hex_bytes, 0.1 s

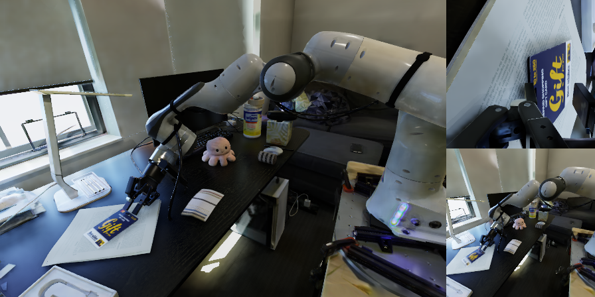R -327 467 535, -43 52 -74, -34 -85 -41, 38. Camera 502, -2 43 90, 100 5 0

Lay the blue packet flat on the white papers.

8118107538008008007CB
